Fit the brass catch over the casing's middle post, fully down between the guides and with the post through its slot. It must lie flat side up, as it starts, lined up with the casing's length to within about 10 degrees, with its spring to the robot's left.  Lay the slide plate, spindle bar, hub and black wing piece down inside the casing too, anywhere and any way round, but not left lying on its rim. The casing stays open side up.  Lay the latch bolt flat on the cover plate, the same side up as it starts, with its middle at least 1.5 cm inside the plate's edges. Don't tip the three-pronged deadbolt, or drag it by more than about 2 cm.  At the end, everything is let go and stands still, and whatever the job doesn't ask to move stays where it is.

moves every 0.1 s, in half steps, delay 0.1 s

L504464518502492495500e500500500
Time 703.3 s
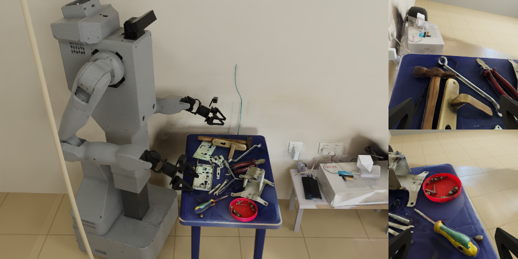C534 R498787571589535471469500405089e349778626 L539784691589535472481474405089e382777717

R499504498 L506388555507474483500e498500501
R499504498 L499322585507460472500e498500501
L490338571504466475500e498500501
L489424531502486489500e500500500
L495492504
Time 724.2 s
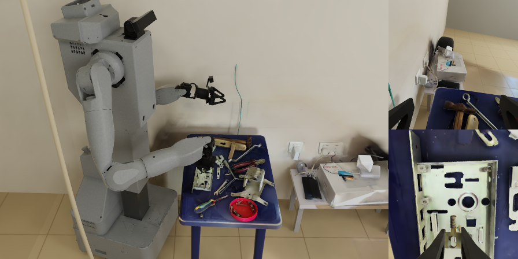C534 R510813620496597525598509483017e415769561 L539755705598522496500480402089e383778717

R513502489
R507506496e511486483
R504512499e509486482
R502512493
R509506490
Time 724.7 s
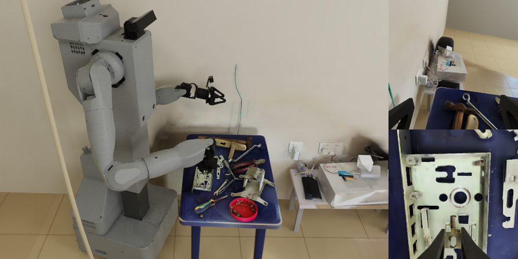C534 R511816620495597526598509484017e416767559 L539755705598522496500480402089e383778717

R506504498
hold
hold
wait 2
R505502496
R506504494
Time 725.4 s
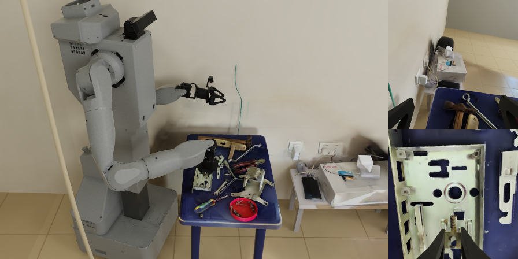C534 R511817618496597525598509483017e416767559 L539755705598522496500480402089e383778717

R505508496
R504508499
R503512501e506492492
R500500500
R500500500
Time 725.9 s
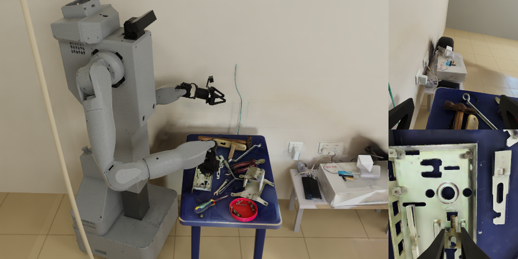C534 R513817618497597526598507483017e417766558 L539755705598522496500480402089e383778717

hold
hold
hold
R496502499
R496502499
R494500500
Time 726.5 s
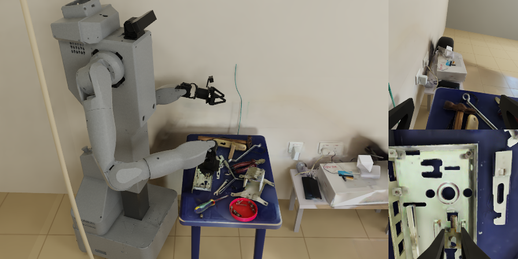C534 R513817618497597525598508483017e418766557 L539755705598522496500480402089e383778717

R492500501
R491502499
R491502499
R491502499
R491502499e495492487
R494502502e498492488
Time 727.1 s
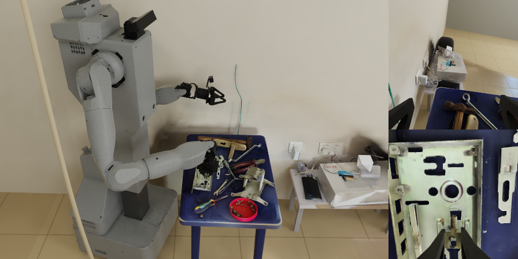C534 R512818618497597525598508483017e417766557 L539755705598522496500480402089e383778717

R497504499
R502504499
R503506501
R503510501
R501512502
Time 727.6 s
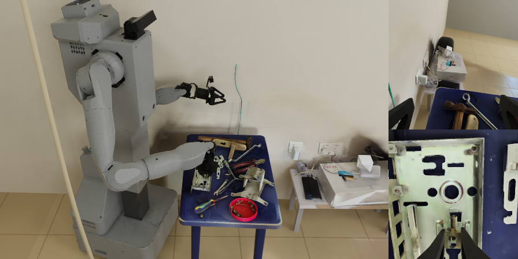C534 R511819617496597525598509482017e416765556 L539755705598522496500480402089e383778717

R501512502
R501512502
R503512501
R503512503
R503512501
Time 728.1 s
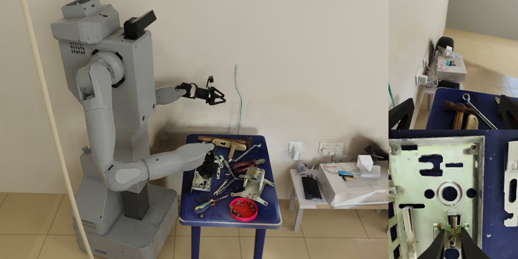C534 R512821617496597525598509482017e417765556 L539755705598522496500480402089e383778717

R500500500
R500500500
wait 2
R501502502500500500514
R501502502500500500508
R500502500500500500507
hold
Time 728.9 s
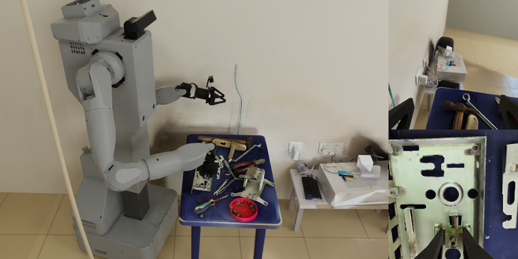C534 R512821618496597525598508483020e417765557 L539755705598522496500480402089e383778717

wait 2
R504490499
R509480497
R509472497
R510462499
R525446519501498497509
R541430541501496491508
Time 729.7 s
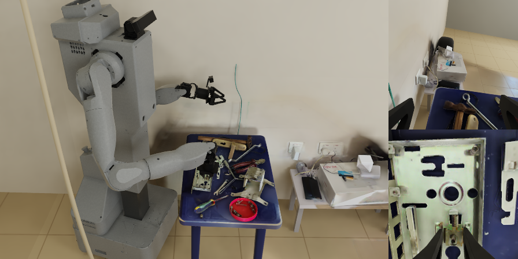C534 R513817617495597524598509482026e420764557 L539755705598522496500480402089e383778717

R551450557501496491500
R548472566502494493500e558496529
R541488558e552496529
R533498541501498497500
R529500530501498497500
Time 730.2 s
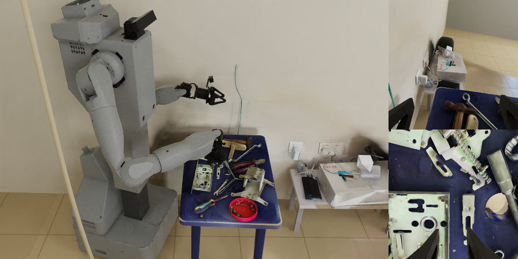C534 R524811631501597524599503486029e430763562 L539755705598522496500480402089e383778717

R522504528501498497500
R517500526
R514498523501498497500
R512498517
R510496509
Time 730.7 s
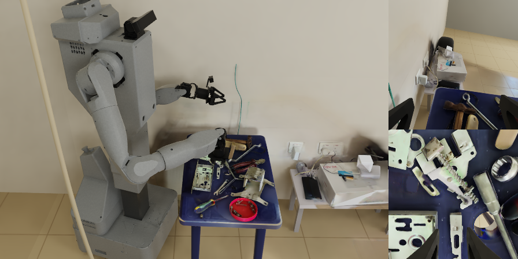C534 R528813635502597524599502486029e434764566 L539755705598522496500480402089e383778717

R504500505
R501506502
R501510502
R501510502
R498504505
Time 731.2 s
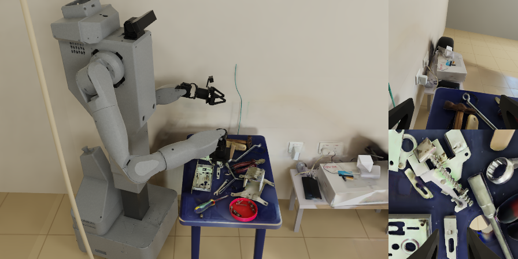C534 R529815635503597524599501486029e434765567 L539755705598522496500480402089e383778717

R498500505
R497496503
R499496503
R499496503
R499496503
R499496503
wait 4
R498510494499494498500
R495520487499490498500
R497524486
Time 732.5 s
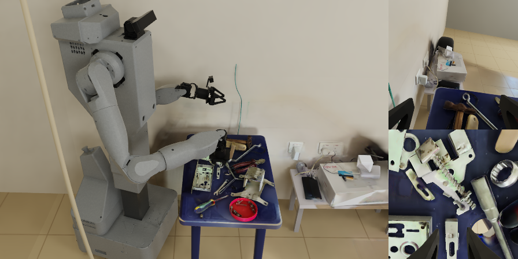C534 R529816636503597525600500491029e434765568 L539755705598522496500480402089e383778717

R498526488
R498522494
R499518498
R499514498
R499512498
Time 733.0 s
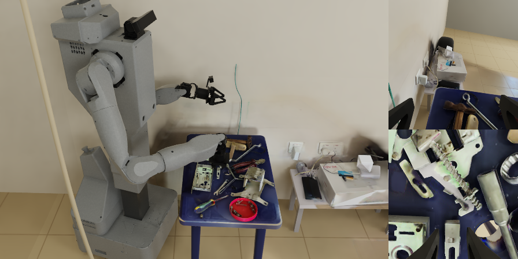C534 R528821633502597524600500491029e433766568 L539755705598522496500480402089e383778717

R500510500
R500510500
R500508500500500500470
R500506500500500500470
R504506499499500498484
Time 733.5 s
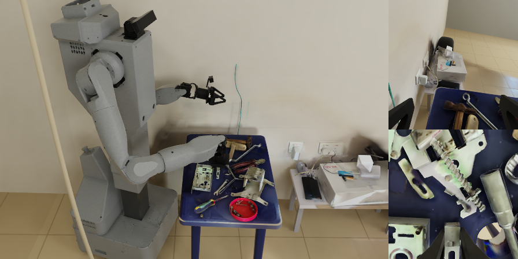C534 R528821634502597525600500491016e433766568 L539755705598522496500480402089e383778717

R499506498500500500485
R499506498500502500485
R503496497
R507486496
R509474495
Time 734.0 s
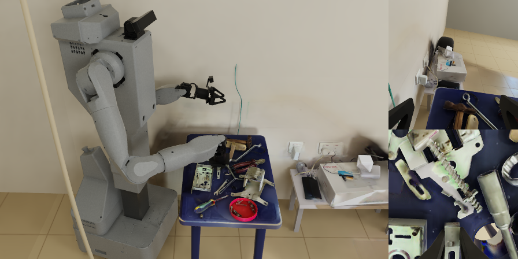C534 R528821634502597525600500491015e433766568 L539755705598522496500480402089e383778717

R511466494
R511450494
R508438497
R507456496
R509478495
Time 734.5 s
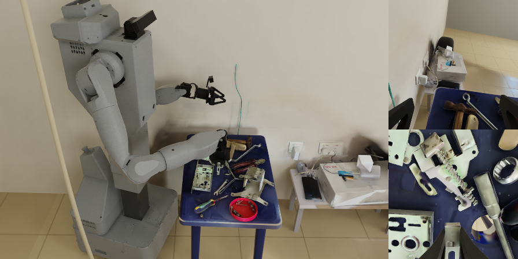C534 R529813634501597525600501491015e435764567 L539755705598522496500480402089e383778717

R505492496
R501496497
hold
hold
hold
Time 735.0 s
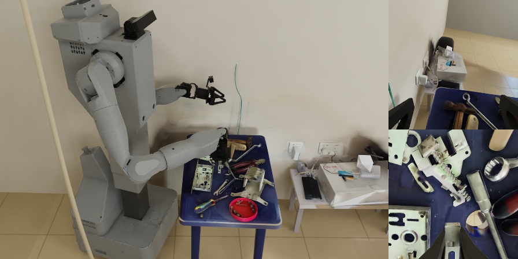C534 R530812634502597525600500491015e435763565 L539755705598522496500480402089e383778717

hold
R471498501500498500490
R442496503
R437500502501496502490
R434506499
R431502502498496501490
R441496506
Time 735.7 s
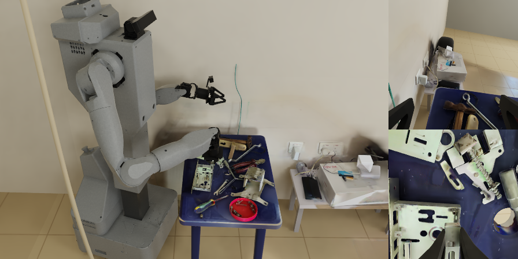C534 R518810634501597525600501492015e428764561 L539755705598522496500480402089e383778717

R450512502500496500490
R460522501
R463524502500496500490
R473518501
R490516501
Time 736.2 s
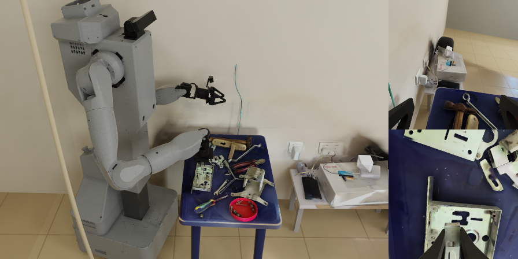C534 R506814634500597525600502494015e420765558 L539755705598522496500480402089e383778717

R501520502
R503520503
R501518502
R498516505
R498512507
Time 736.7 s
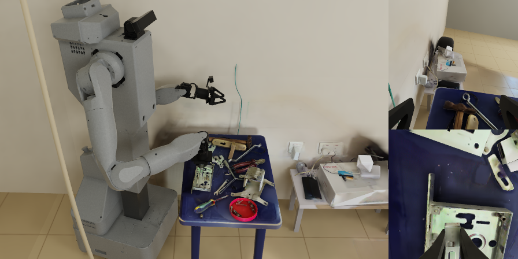C534 R506817633500597524600501495015e418766558 L539755705598522496500480402089e383778717

R499512504
R501512504
R501512504e491512516
R500508506502498499514e492512513
R495504510502498499508
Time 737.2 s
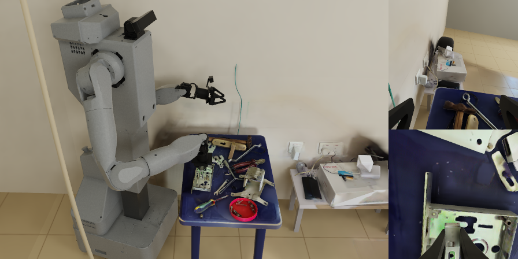C534 R506820633501597524600500495015e417767559 L539755705598522496500480402089e383778717

R496502508500498500506
R498502505
R498500505
R499500504
hold
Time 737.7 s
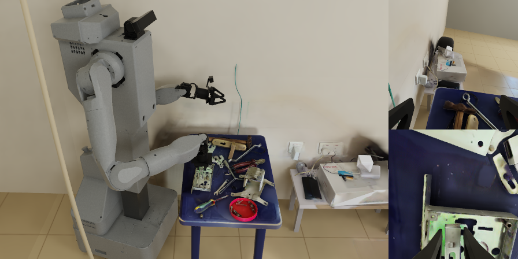C534 R506820634501597524600500495022e416768560 L539755705598522496500480402089e383778717

hold
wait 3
R504490499
R508480497
R511472494
R514466493
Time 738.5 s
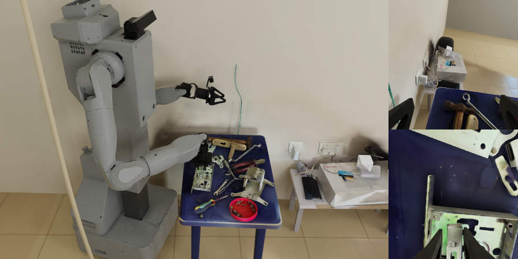C534 R506818634500597524600501496022e418767559 L539755705598522496500480402089e383778717

R516462490496486495522
R518462485491472492522
R535468467488466489512
R550474453488466489500
R556486447486466490500e550454468
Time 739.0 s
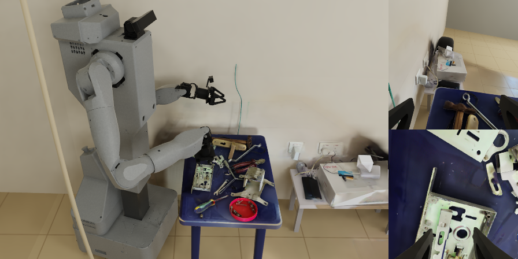C534 R510812632499598520599497517043e424762556 L539755705598522496500480402089e383778717

R555494445486466490500e548454469
R559490444488464489500
R562488445488466489500
R558492448488466489500
R553494452489466491500
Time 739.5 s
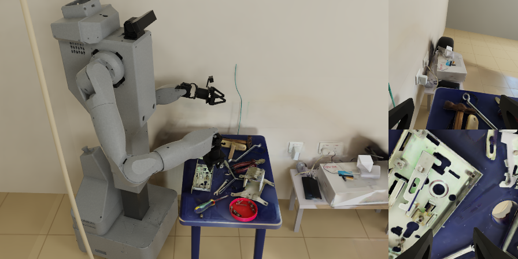C534 R522811620502600509587494549043e434753551 L539755705598522496500480402089e383778717

R553494452489466491500
R553494452489466491500e532462483
R555490452489466491500e532460483
R558486446488466489500
R554490448488470489500
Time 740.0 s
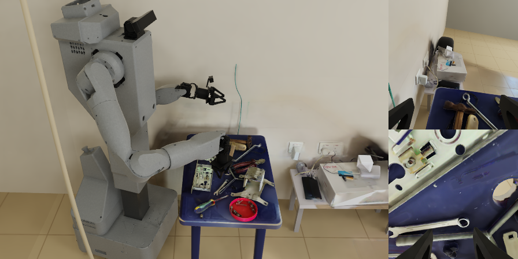C534 R535811609508600500564495577043e442746548 L539755705598522496500480402089e383778717

R545496457491476492500
R533500467494482496500
R524500477495488498500
R519504483494484496500
R517508488494478494500
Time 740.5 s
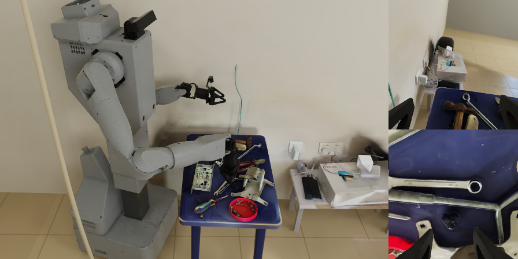C534 R542811601512599495550498586043e445742547 L539755705598522496500480402089e383778717

R513506489494480496500
R509502490497488497500
R508504493
R505508496
R503514497
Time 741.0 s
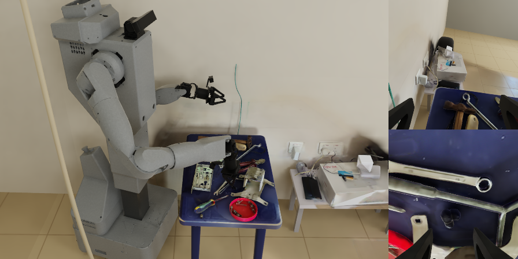C534 R544814599516598493540500592043e445741547 L539755705598522496500480402089e383778717

R502512499
R503506501
hold
hold
hold
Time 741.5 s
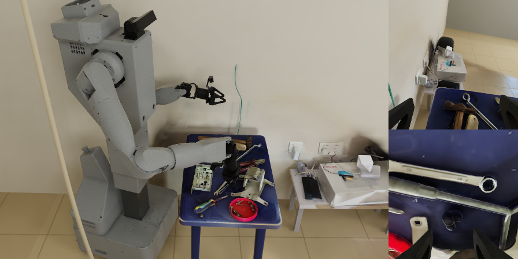C534 R545815599516598493540500592043e446741547 L539755705598522496500480402089e383778717

hold
R503512501500496500500
R506522504500492500500
R501526504
R499522504
R499516503
R500514500
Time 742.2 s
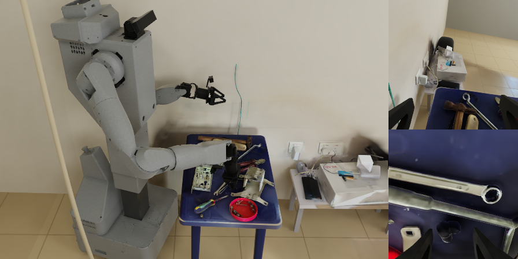C534 R545820600517598494537500593043e446742548 L539755705598522496500480402089e383778717

R500510500
R500510500
R500510500
R500510500
R501508502500500500460
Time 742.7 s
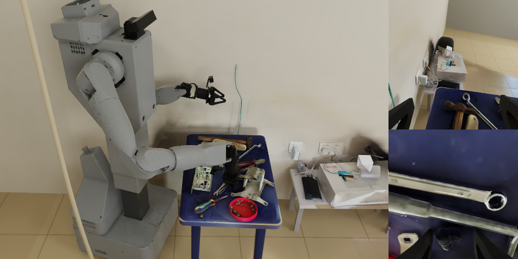C534 R545821600516598493536500593043e446743549 L539755705598522496500480402089e383778717

R501508502500500500460
R499508504502500499471
R497506503502502499477
R497504503502500499477
R496506501502500499477
R501496502
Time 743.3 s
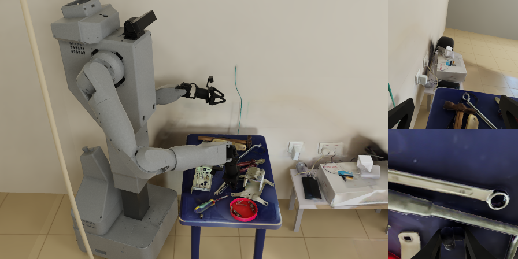C534 R546821599517598493536501593024e446743549 L539755705598522496500480402089e383778717

R504486501
R508474499
R508468497
R509450497
R509436495
R507456496
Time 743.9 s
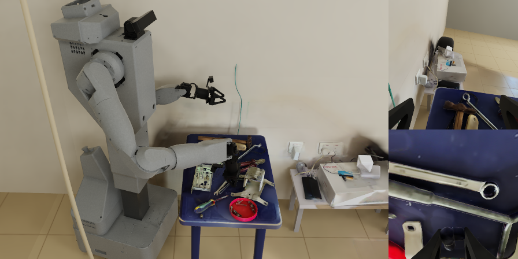C534 R546814600516599493536500593024e447741548 L539755705598522496500480402089e383778717

R506480494
R501496496
R497502497
R497502497
hold
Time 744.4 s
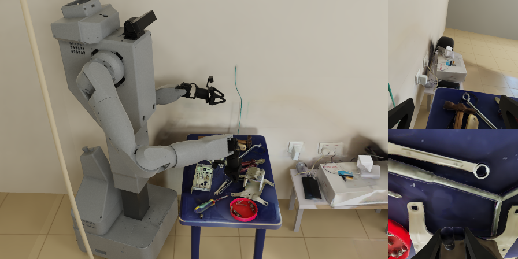C534 R547811600517598494536500593024e447739547 L539755705598522496500480402089e383778717

hold
hold
hold
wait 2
R482500504501516502490
R463498510503530503490
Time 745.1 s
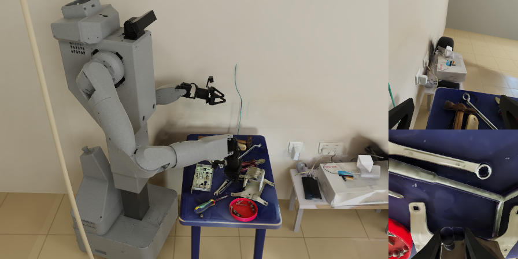C534 R546811599516598492540501592024e446740546 L539755705598522496500480402089e383778717

R453502516505536502490
R453502516505536502490
R454502514503536503490
R456500513503534501490
R456500513504534501490
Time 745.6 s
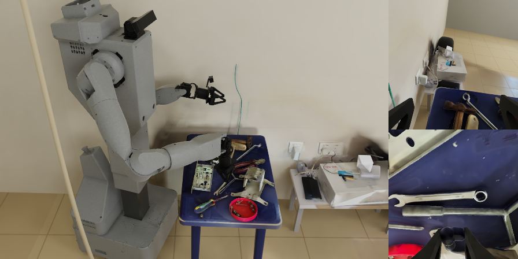C534 R534811602511599491567499574024e440744546 L539755705598522496500480402089e383778717

R454500514505536502490
R453500512503536503490
R454500514503536503490
R455500516505534502490
R454500514504534501490
